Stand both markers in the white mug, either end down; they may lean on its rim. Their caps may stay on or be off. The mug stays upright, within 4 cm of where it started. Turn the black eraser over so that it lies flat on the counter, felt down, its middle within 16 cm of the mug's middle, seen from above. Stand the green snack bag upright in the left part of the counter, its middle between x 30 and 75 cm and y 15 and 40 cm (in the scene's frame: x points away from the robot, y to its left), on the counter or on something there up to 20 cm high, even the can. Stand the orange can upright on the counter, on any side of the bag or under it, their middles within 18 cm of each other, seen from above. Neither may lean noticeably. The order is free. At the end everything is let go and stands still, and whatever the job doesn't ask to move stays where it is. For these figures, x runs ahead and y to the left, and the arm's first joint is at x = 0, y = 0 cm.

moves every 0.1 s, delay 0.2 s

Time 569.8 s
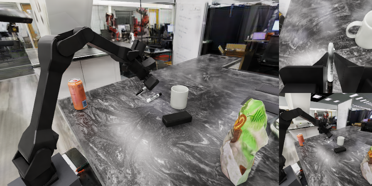C527 R519574423555565553549526417008

R563438472505498468500
R551444470503500470500
R537456473501501476500
R521474482500501485500
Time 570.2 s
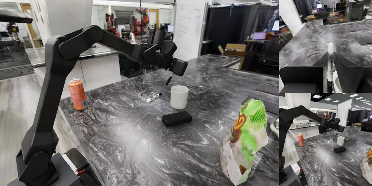C527 R550548413574527561562507422008

R508490493500501495500
hold
hold
hold
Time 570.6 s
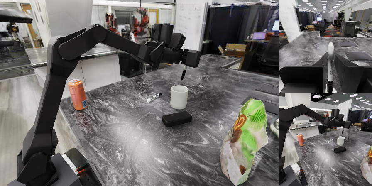C527 R556541408577517561562499421008

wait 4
R499506502
R499511504
R499515504
R498516505
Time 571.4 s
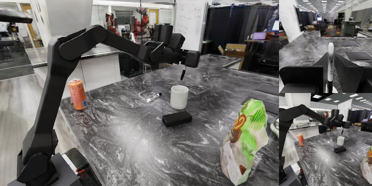C527 R556542409577517561562500421008

R498509503
R499509502
R499511503
R499515504
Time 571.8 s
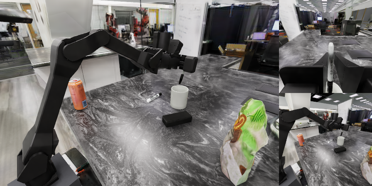C527 R555547411577518561562500422008

R498516505
R498510503
R499511500
R499512499
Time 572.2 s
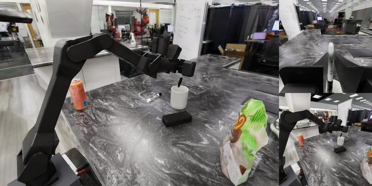C527 R554553412577518561562499422008

R499515498
R499513498
R499512499
R499514499
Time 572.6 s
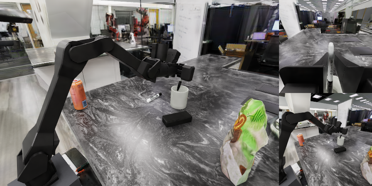C527 R553557412577518561562499422008

R499515498
R499514498
R498513499
R498513499
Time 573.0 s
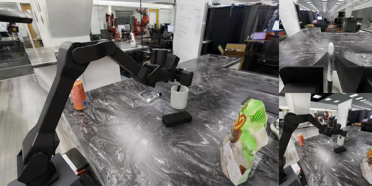C527 R553563411577518561562499421008

R499515499
R499513499
R499512499
R499513499
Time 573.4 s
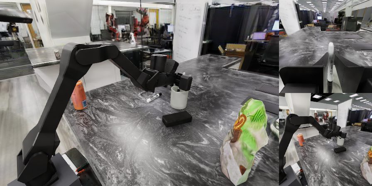C527 R552568411577518561562499421008

R499513499
R499511499
R499509499
R499506499
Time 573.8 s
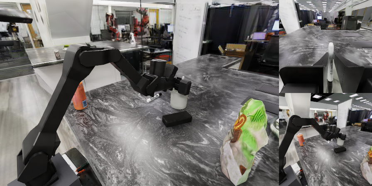C527 R552572410577518561562499421008

R500506500
R500504500500500500524
R500501500500500500524
R500500500500500500517
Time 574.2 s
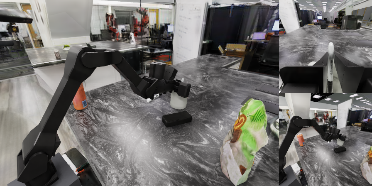C527 R551575410577518561562499421015

hold
hold
hold
hold
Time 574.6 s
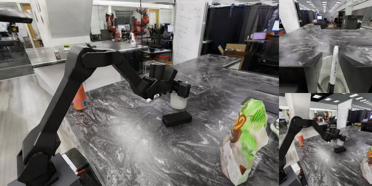C527 R551575410577518561562500421032

hold
R498495498496500505506
R496490496492500510506
R496489496493500509500
R495490496493500509500
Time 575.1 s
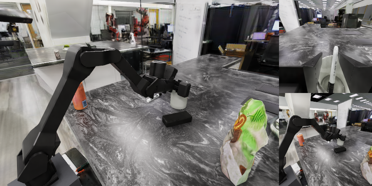C527 R551574410576523560562499421035

R493492495491500510500
R494491496492500509500
R497496497496500504500
hold
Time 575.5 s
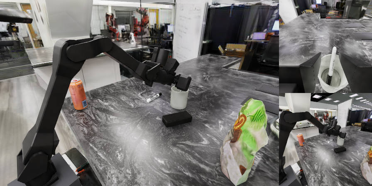C527 R548569408572542556562499422038

hold
hold
hold
R500500501499499499500
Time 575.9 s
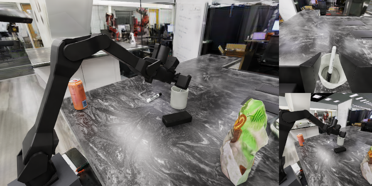C527 R548569407571543556562499422038

R499501501497498498500
R498502501495497497500
R497503501493496496500
R495505503491495495500
R496504503490494494500
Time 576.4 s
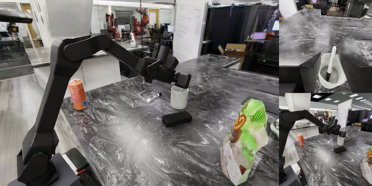C527 R548569408571543556564493424038

R495505502488494494500
R494506503487493493500
R494505503486492492500
R493506504485490491500
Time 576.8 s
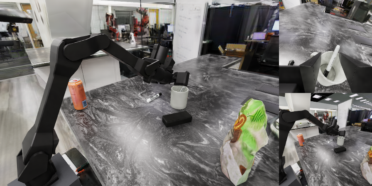C527 R546571409569546556570478432038

R493508503484490491500
R492507504483489490500
R492508504482488489500
R492508504482488489500
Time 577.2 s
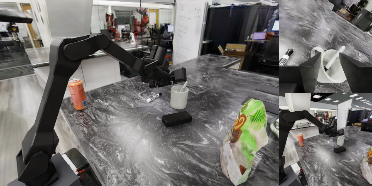C527 R542574410566550556575454452038

R490509504481487489500
R490509504480486488500
R490509504480485487500
R490509504480484487500
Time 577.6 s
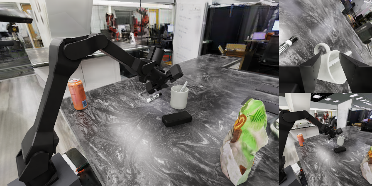C527 R539577412563554556573434482038

R489509504480484487500
R489509504480484487500
R488509504480483487500
R489509504480482487500
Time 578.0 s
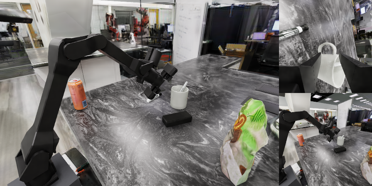C527 R534580413560558555560422517038

R489509503480482487500
R488509503480482487500
R488509503480482487500
R488509503481482487500
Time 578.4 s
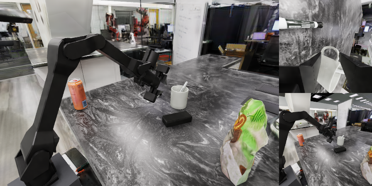C527 R530583415556563554537423551038

R489508503481481487500
R489508503482481488500
R489508502482481488500
R489507502483482488500
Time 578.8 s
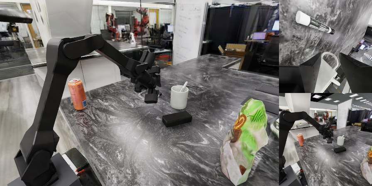C527 R526586415553566553511433574038

R489508501484482489500
R490508501485482489500
R490507502485483489500
R490507502486483490500
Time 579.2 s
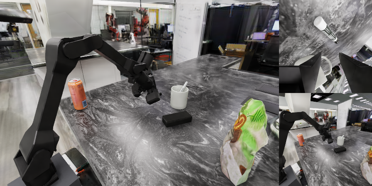C527 R521589416550570551481452585038

R490506502487484491500
R492506500488485492500
R493506500489486492500
R493505500490487493500
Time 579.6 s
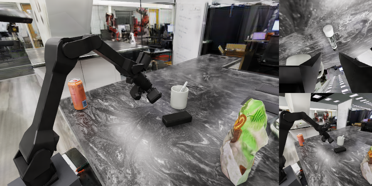C527 R517591417547574549453474584038

R493504501491488494500
R494504500492489494500
R495503501493491495500
R496504500494493496500
